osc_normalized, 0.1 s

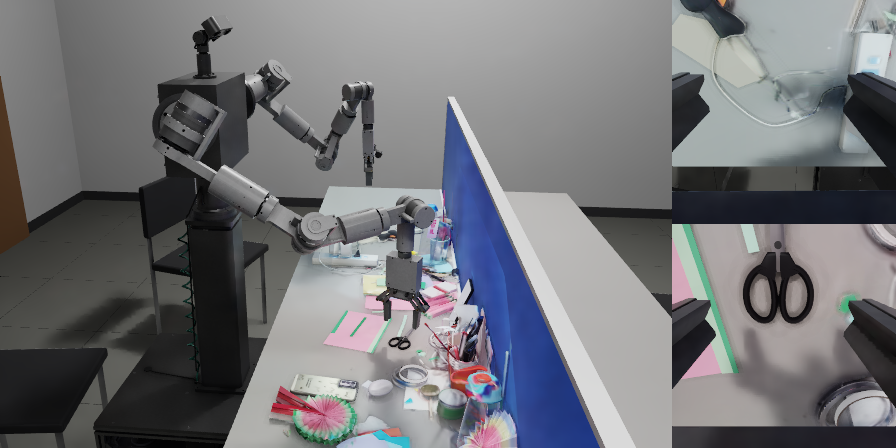R 537 -254 71, 0 1 -100, 91 -41 -1, 74. L 409 469 269, 4 -1 -100, 1 -100 1, 74. Camera 504 -1778 917, -9 93 -34, 100 10 0

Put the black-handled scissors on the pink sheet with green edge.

[-0.006, -0.002, -0.076, 0.000, 0.000, 0.000, -1.00, 0.000, 0.000, 0.000, 0.000, 0.000, 0.000, -1.00]
